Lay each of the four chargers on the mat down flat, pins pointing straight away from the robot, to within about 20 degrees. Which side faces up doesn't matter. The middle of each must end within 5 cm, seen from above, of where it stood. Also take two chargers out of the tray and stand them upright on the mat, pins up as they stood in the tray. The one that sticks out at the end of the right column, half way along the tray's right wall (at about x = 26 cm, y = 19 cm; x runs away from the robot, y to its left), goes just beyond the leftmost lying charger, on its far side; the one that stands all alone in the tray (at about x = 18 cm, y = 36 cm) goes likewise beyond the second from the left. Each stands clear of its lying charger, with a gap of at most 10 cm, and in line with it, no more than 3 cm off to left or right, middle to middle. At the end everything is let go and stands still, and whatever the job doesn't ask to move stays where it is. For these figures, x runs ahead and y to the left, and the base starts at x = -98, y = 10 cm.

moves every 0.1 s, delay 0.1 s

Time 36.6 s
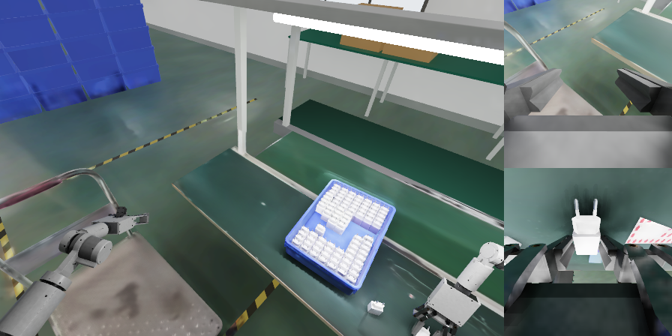C543 R638737295467587463574499432040e660629260 L383702394501567574600500498075e379644253 E500543

R500477499
R499470500501499499500
R498466500502498498500
R494469499506497495513
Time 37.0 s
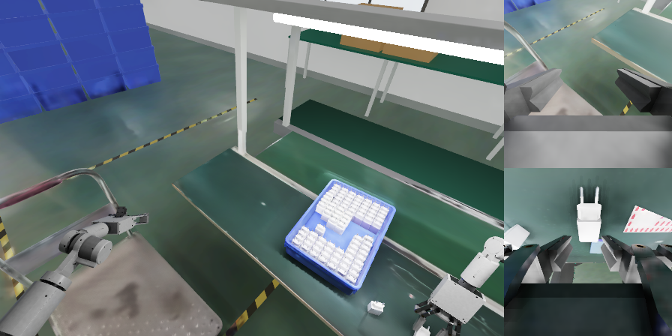C543 R637729295468587464574499432045e662628257 L383702394501567574600500498075e379644253 E500543

R491472500510496492513
R486484501516493488510
R482495503520491484500
R476499501522491483500
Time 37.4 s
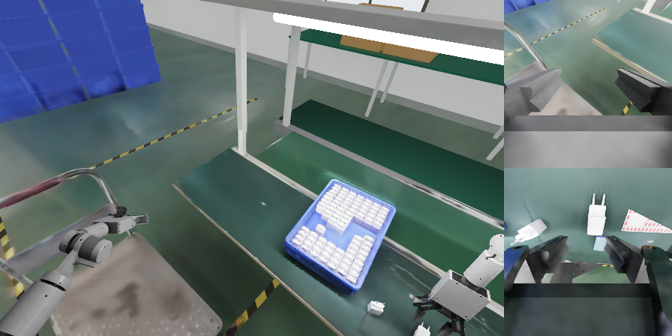C543 R633718298485597481578500438055e665625243 L383702394501567574600500498075e379644253 E500543

R475499503525491483500
R475500503526490483500
R474500503526490484500
R473499504527490485500
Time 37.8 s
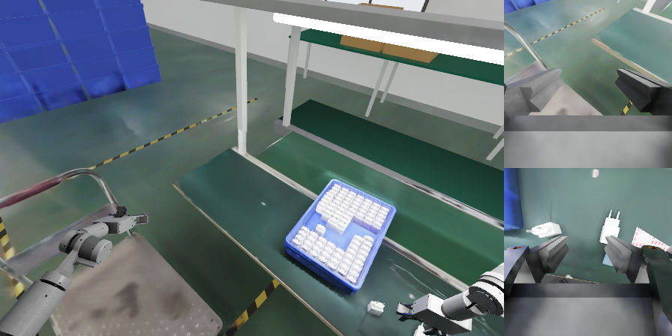C543 R623718301511598518585500448055e658627225 L383702394501567574600500498075e379644253 E500543

R473498504527490486500
R472499503527490487500
R472499503528490487500e454493450
R474499502525491489500e457494461
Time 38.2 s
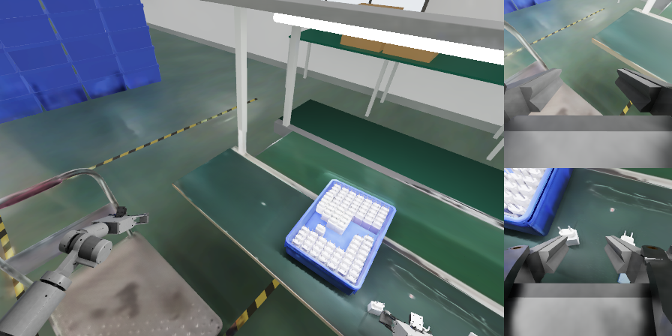C543 R614717304524581554591501458055e646627207 L383702394501567574600500498075e379644253 E500543

R476499501522492491500
R482499502517493493500
R486498502512494495500
R493498502507497497500
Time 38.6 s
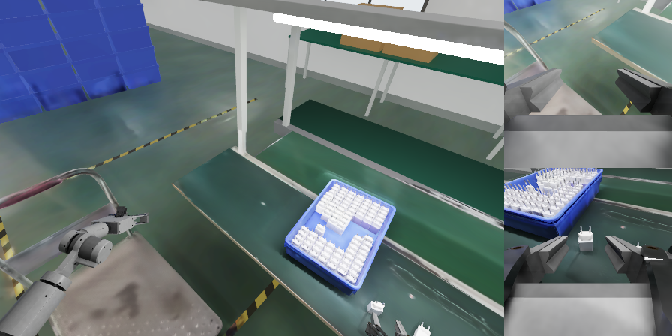C543 R604718304526556579595501468055e631626197 L383702394501567574600500498075e379644253 E500543

R497499501503499498500
hold
hold
hold
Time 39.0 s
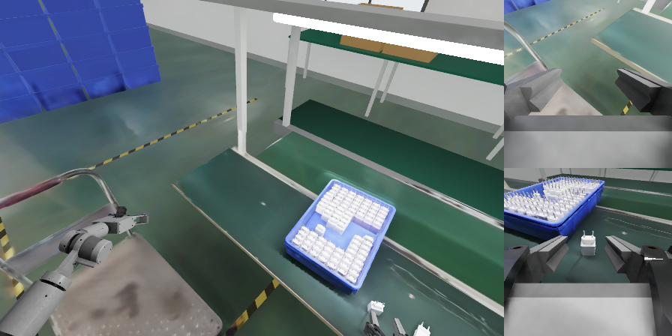C543 R603717306526549583596500471055e630628198 L383702394501567574600500498075e379644253 E500543

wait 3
R501503501
R501505502
R503513508500501500500
R505520512
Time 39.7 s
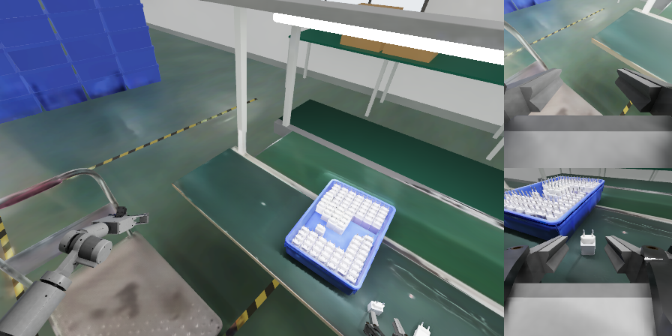C543 R604719306526549583595500470055e630629200 L383702394501567574600500498075e379644253 E500543

R505523516
R505525517
R504525517
R504525517
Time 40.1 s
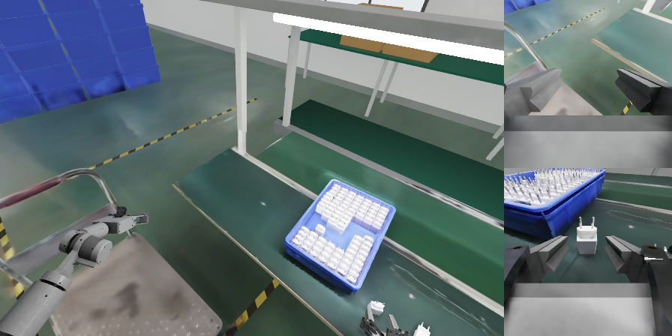C543 R606729312527549583595500470055e628634207 L383702394501567574600500498075e379644253 E500543

R503517513500500500495
R501509508500500500495
R500505504500500500472
R500502502500500500475
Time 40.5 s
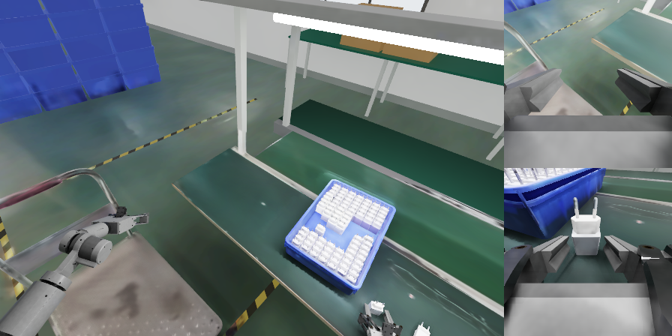C543 R608735317527549583595500469052e626637213 L383702394501567574600500498075e379644253 E500543

R500500501500500500484
R500500500500500500492
R500500500500500500492
R500500500500500500492
R500496500
R500491500
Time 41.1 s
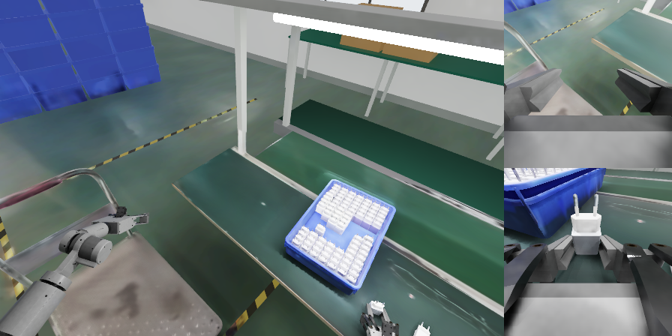C543 R607736317527550583595500469035e626637213 L383702394501567574600500498075e379644253 E500543

R500484500499501501490
R501480499497501501490
R502483498492502503490
R502488497488504504490
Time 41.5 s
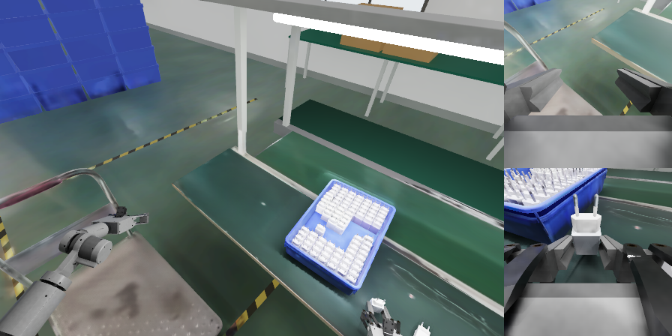C543 R606729317527553580595500469035e628635210 L383702394501567574600500498075e379644253 E500543

R503494497483506507490
R503500496478508510490
R502501497475510513490
R500500497473510514490
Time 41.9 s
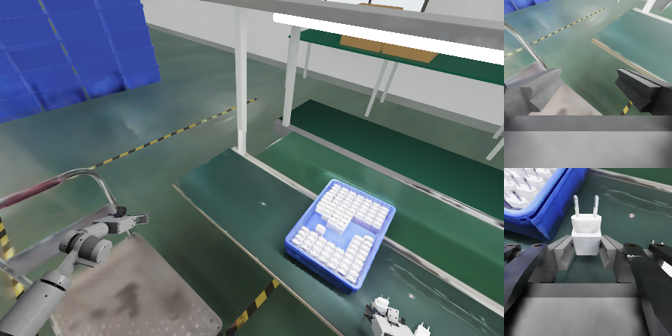C543 R608728315527573563593498463035e630633207 L383702394501567574600500498075e379644253 E500543

R500500498472509515490
R500500498472509515490
R501498499473509516490
R500498499474509517490
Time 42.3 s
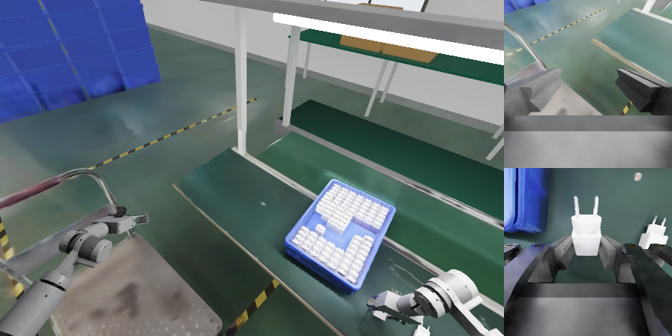C543 R608728313512597519586499449035e634639230 L383702394501567574600500498075e379644253 E500543

R500498499475509517490e500504556
R500498499475509518490e499501557
R500498499477509518490
R500497501480508516490
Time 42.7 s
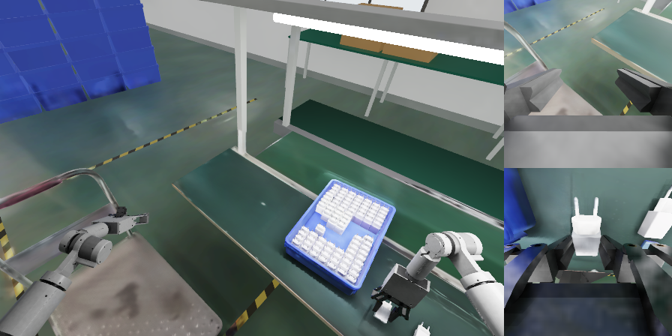C543 R609728311487597482579499439035e635641253 L383702394501567574600500498075e379644253 E500543

R500502500485505512490
R500507501489504510490
R500513501494503506490
R499516501497502502490
